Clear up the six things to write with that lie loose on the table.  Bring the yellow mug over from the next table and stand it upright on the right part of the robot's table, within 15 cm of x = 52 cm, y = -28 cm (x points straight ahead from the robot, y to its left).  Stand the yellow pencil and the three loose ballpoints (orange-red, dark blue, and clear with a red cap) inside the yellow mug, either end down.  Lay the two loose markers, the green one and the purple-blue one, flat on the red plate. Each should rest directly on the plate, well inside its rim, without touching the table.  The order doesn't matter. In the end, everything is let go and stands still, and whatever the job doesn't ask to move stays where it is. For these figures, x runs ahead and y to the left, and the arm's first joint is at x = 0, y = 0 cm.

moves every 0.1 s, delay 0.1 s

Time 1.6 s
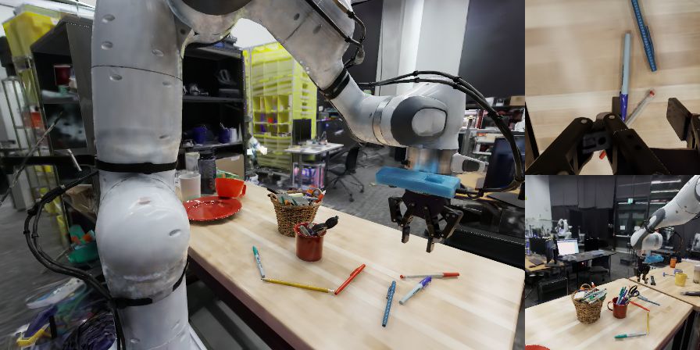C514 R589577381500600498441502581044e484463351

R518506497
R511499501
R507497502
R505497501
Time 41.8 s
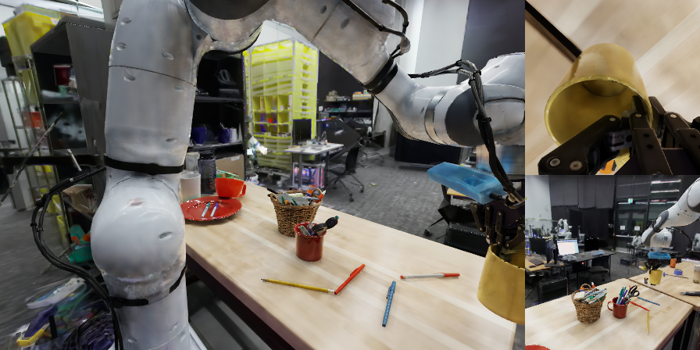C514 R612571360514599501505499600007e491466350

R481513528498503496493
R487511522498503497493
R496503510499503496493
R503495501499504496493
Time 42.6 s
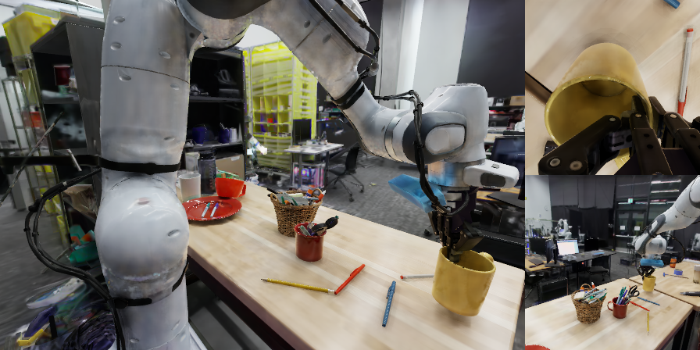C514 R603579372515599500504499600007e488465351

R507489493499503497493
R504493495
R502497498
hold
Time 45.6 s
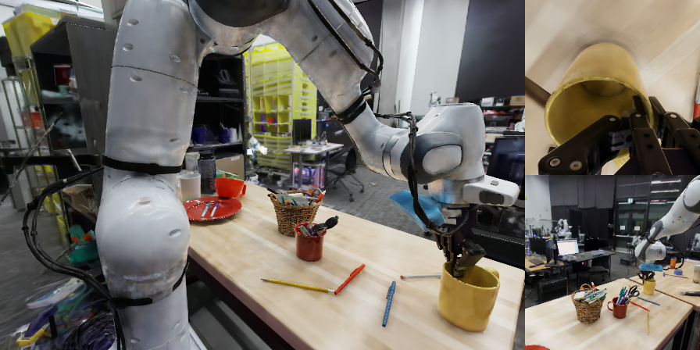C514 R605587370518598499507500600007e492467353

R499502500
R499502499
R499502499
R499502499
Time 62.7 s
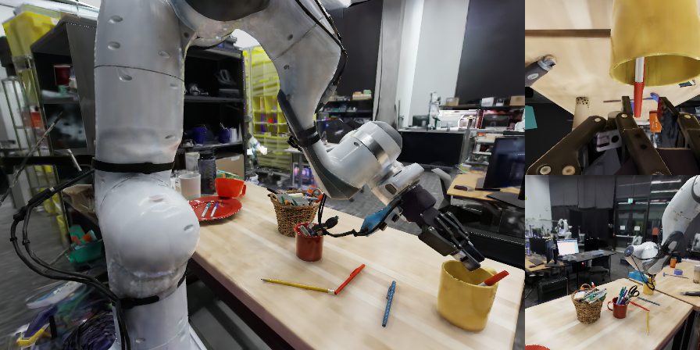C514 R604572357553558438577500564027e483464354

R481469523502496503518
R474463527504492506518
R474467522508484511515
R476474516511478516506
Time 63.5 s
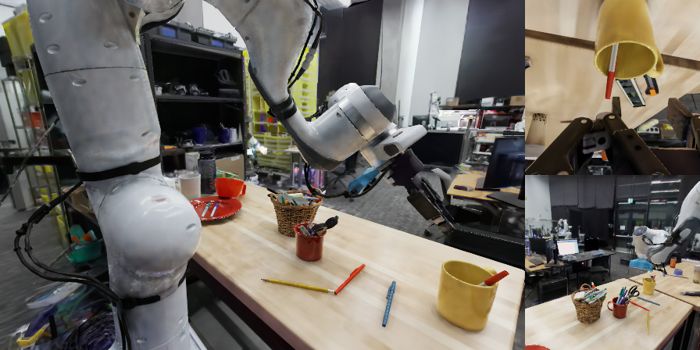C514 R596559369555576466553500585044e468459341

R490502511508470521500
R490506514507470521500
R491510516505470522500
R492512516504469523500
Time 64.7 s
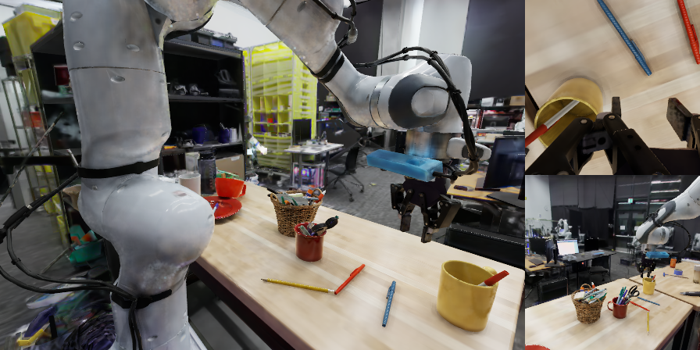C514 R584569376497600499462499593044e478461347

R505524519484466523500
R504524520483467522500
R505523519483469520500
R505522515482470518500
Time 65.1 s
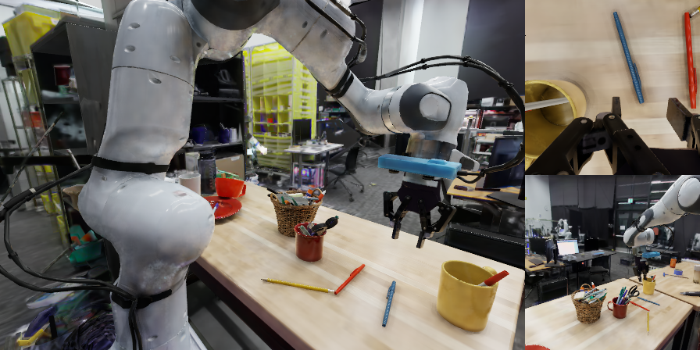C514 R582575380479596481434501575044e489468362

R506517511484476514500
R506512509487481511500
R506507507492488507500
R505503506495493505500
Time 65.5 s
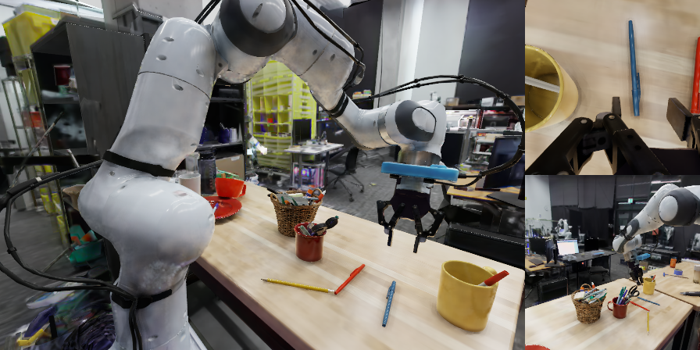C514 R582580382474589462419501558044e495474373

R504500505497496504500
R503499505498497503500
R503500505499498503500
R502501505499498503500
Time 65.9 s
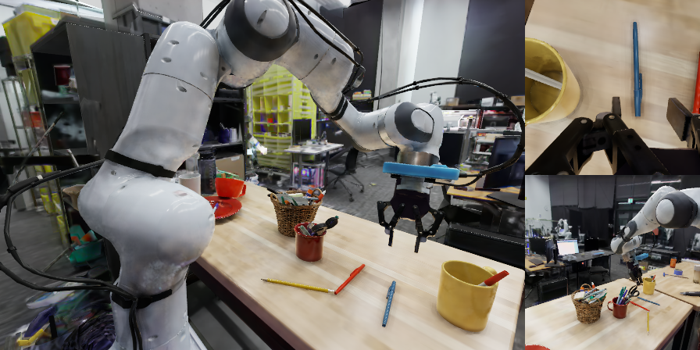C514 R583580383474588459417501556044e496476375

R502503504499498502500
R502503504
R502503502
hold
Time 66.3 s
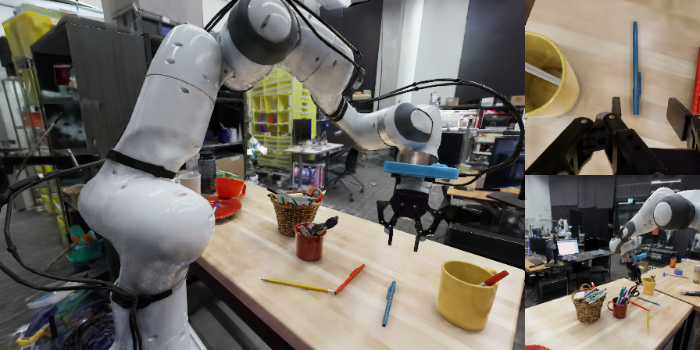C514 R583581384473587458416500554044e497477376

hold
hold
R499499500
R498499501
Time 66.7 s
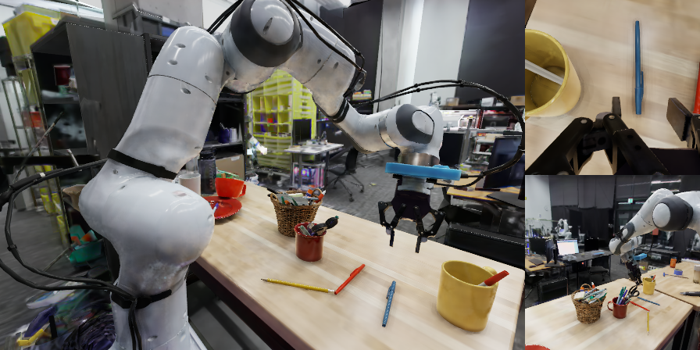C514 R584581383473586458416500554044e497478376

R497499501
R497499501
R498499501
R498499500
R498499500
R494511497
R490523494
R486541490
R483554487
R485556487501501499493
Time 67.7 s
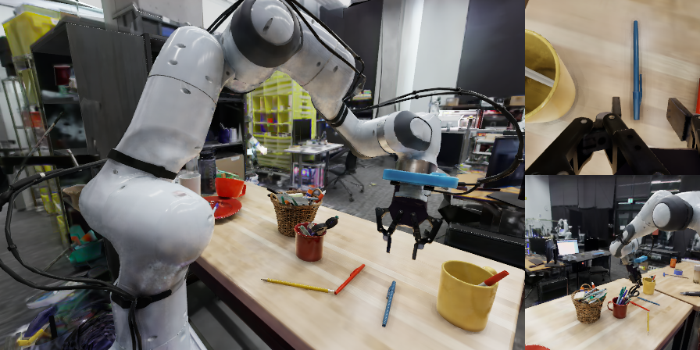C514 R581586382472586457416499553044e497478376

R488552489500501499493
R494540493500502498494
R498531497501502497500
R501520500501503497500
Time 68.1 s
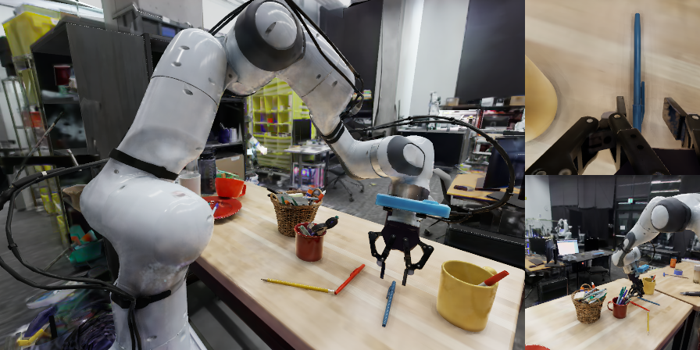C514 R577599378472585457415498552037e498479377

R502513501501503497500
R503510501501503497500
R503509501501503498500
R503509501501503498500
R503509501501503498500
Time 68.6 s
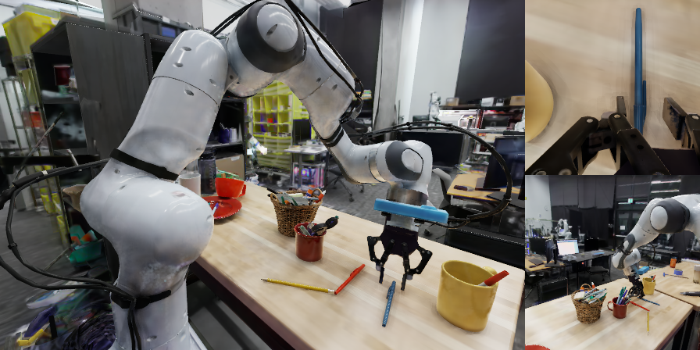C514 R576601378472586457415499553037e499480378

R503508500
R502506500
R501503500
hold
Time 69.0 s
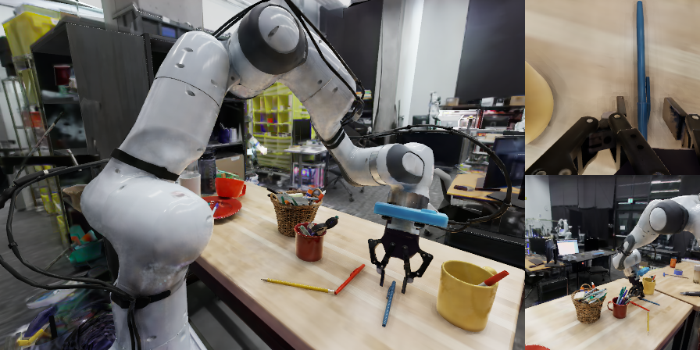C514 R577603378472586458416500555037e499480378

hold
hold
hold
R500499501500499500463
R500499501500499500463
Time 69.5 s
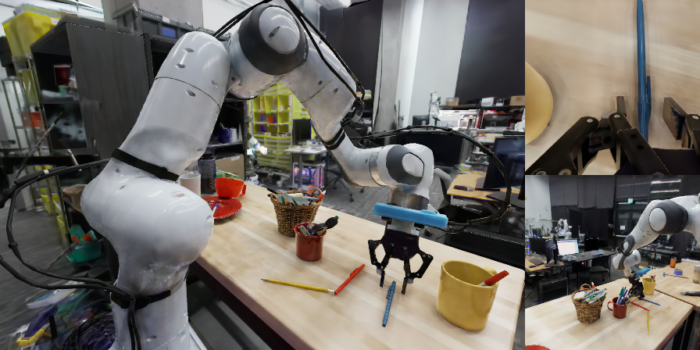C514 R577604378472586458416500555036e500480378

R500499501500499500466
R500499500500500500476
R500499499500500500485
R500499499500500500492
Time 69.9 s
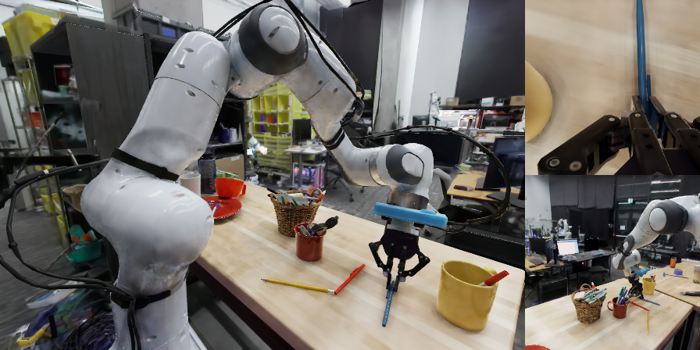C514 R577604379472587458416500555008e499480378

R500499499500500500492
R500499499500500500492
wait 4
R500484499
R500468499
R503451497502507498492
R505439495504513497492
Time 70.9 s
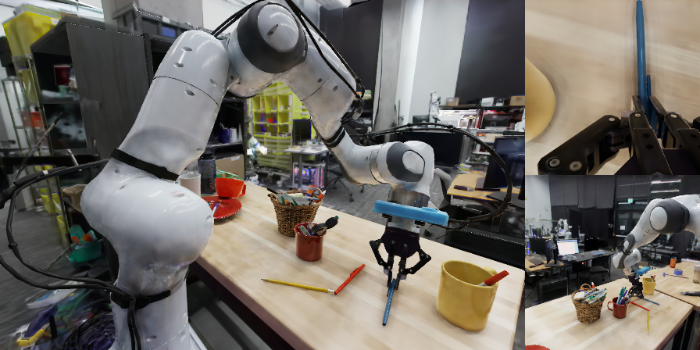C514 R578601379473587459417500555008e499479377

R510436491507524494492
R513440489509533492492
R515445488510538490492
R515449489510540489492
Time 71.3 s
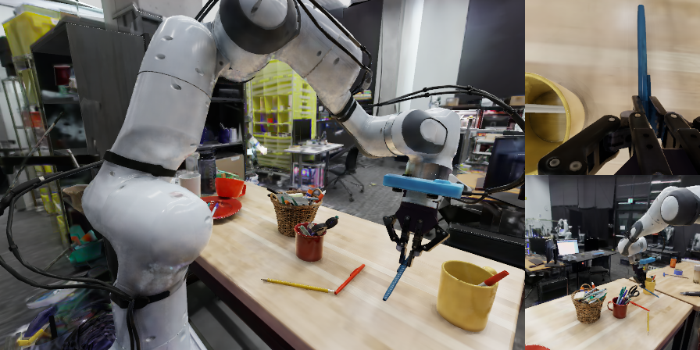C514 R583584376472592472432502573008e495473369

R515451491509541488492
R514451493508541488492
R516453494506541486492
R517454494505541485492
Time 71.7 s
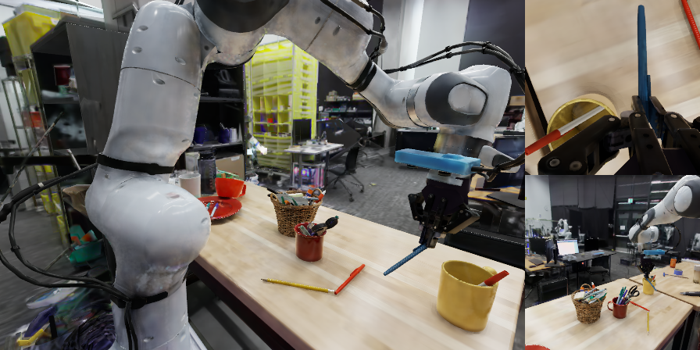C514 R589569371478597491468501595008e491468359

R517459494503541484492
R515464494502541484492
R514470493499541484492
R513475491497540485492
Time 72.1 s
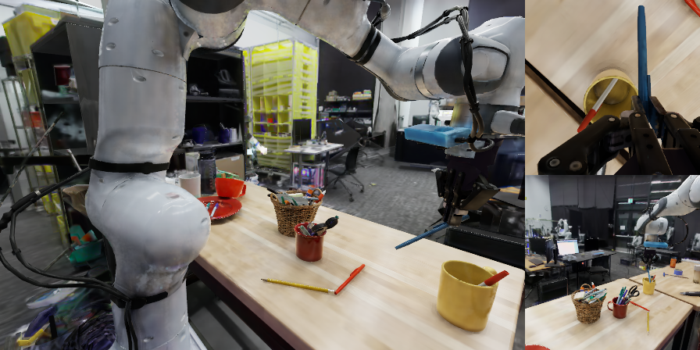C514 R597556368493600500511500599008e485464352

R513481490495540485492
R514486490493540486492
R514492491492538487492
R514496492491536488492
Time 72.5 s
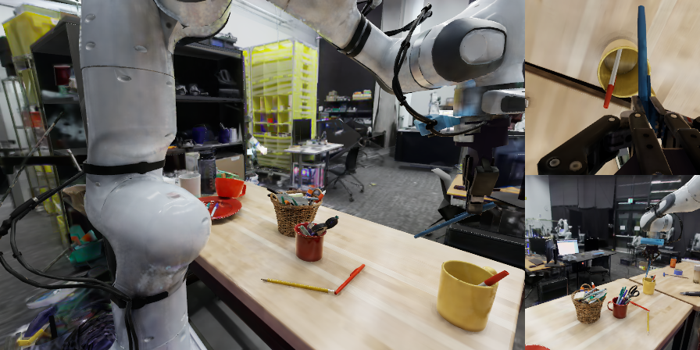C514 R603549364508600495551500586008e481462347

R510499494492528491492
R507501497493521493492
R504502499495512496492
R503503500496506498492
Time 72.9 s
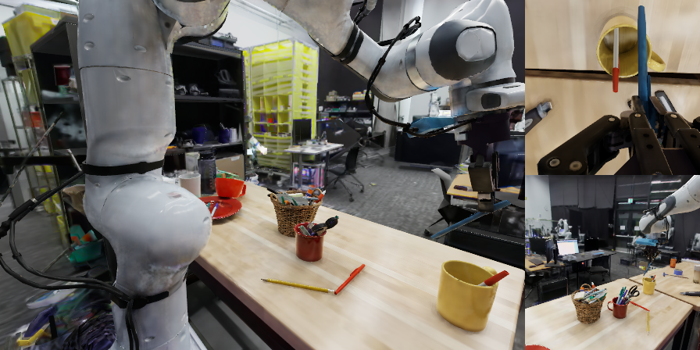C514 R606547361515598486574499568008e480462347

R502503500497503499492
R502503501497501500492
R502503501497500500492
R502503501497500500492
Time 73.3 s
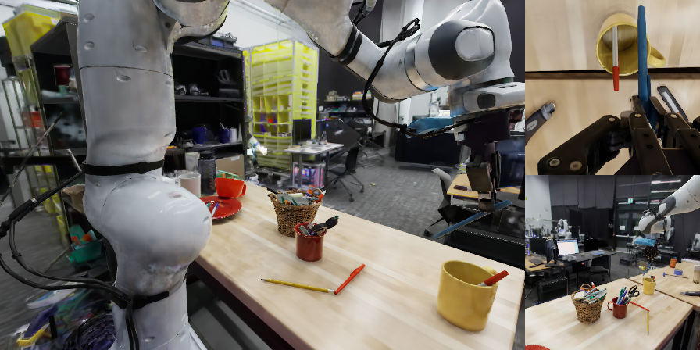C514 R606547361515598485576498565008e480462347

R502503501497500500492
R501502501
hold
hold
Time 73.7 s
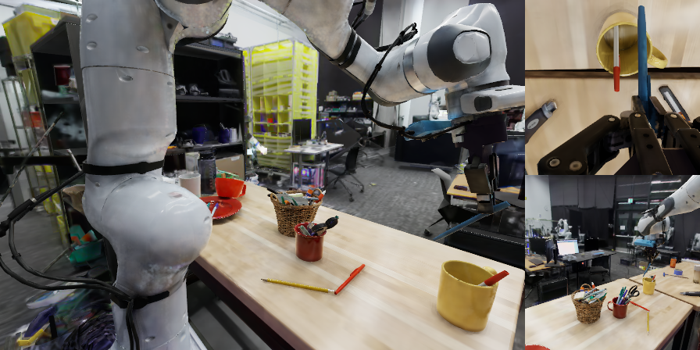C514 R606548362515597482576500565008e481462348

R502498499
R502498499
R501498499
hold
hold
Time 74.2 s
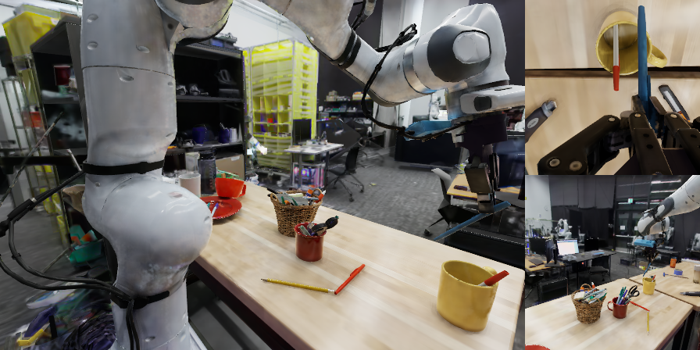C514 R607548361515597482576500565008e481462348

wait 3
R502499497495500496492
R505498495491500493492
R507500493486500488492
R506504493483500484492
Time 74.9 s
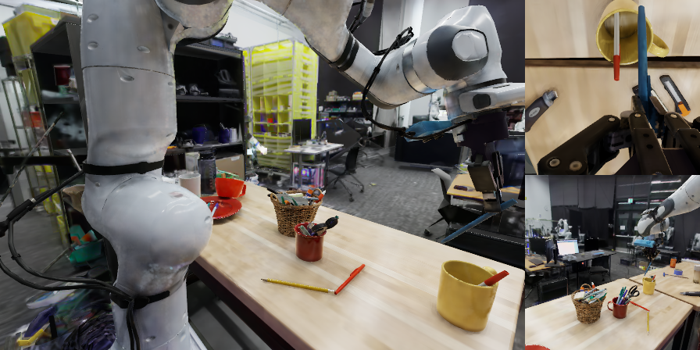C514 R609547360519595475576501564008e481462348

R501512496482499483492
R495518500483499483492
R489533506487499487492
R485545510491499489492
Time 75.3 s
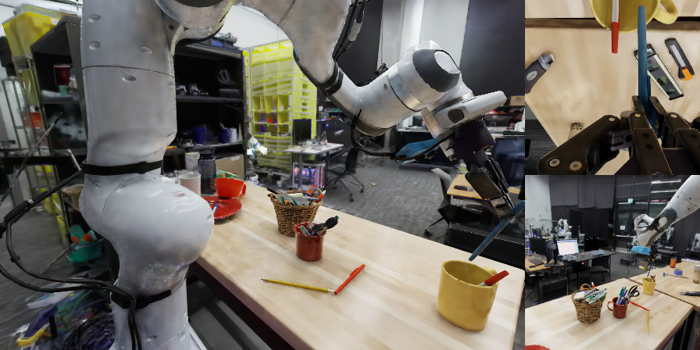C514 R612549357535582455577502564008e480462350

R484551510496499493492
R486554509498499496492
R489546506
R492538505
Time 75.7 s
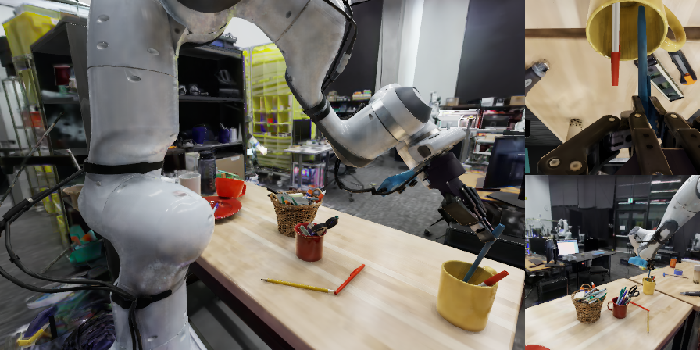C514 R609563360542576450577501564008e482463353

R494528504
R494522503
R495515502
R495510501
